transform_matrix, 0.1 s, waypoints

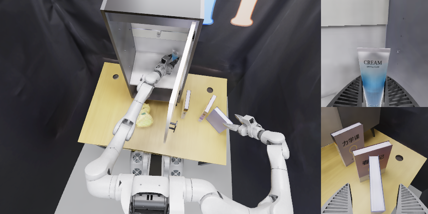R 417 -504 298, 56 36 -75, 58 -81 4, 97. L 851 -112 391, 82 -48 -32, -51 -86 0, 45. Camera 51 -27 1420, 37 0 -93, 4 -100 1
right matrix: 0.592 0.580 0.560 0.417 0.455 -0.814 0.361 -0.504 0.665 0.041 -0.746 0.298; gripper: 0.097
left matrix: 0.274 -0.506 0.818 0.851 -0.156 -0.863 -0.481 -0.112 0.949 0.004 -0.316 0.391; gripper: 0.045

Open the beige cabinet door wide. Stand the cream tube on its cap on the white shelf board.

right matrix: 0.593 0.578 0.561 0.416 0.449 -0.815 0.366 -0.504 0.668 0.035 -0.743 0.297; gripper: 0.098
left matrix: 0.267 -0.506 0.820 0.852 -0.159 -0.863 -0.480 -0.110 0.950 -0.002 -0.311 0.394; gripper: 0.037
